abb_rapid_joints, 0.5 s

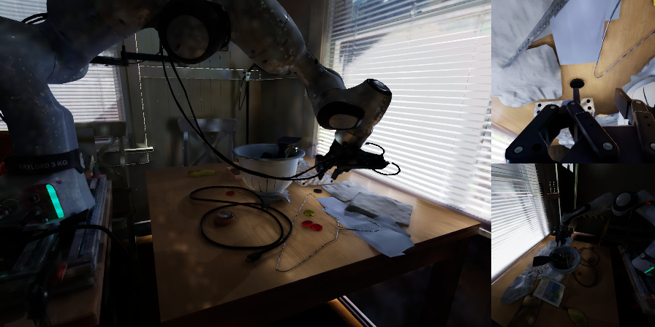R joints -31 66 29 -68 7 128 -95, 758 -48 95, 11 52 -84, -96 27 4, 49. Camera 154 -671 373, 41 87 -28, 90 -43 1
MoveAbsJ [-31.3,65.8,29.4,-67.8,6.6,127.5,-94.6], vmax, fine, tool0;
g_MoveTo 48.7;

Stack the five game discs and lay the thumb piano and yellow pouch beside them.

MoveAbsJ [-31.8,67.9,31.1,-63.6,7.4,126.2,-97.4], vmax, fine, tool0;
g_MoveTo 48.1;
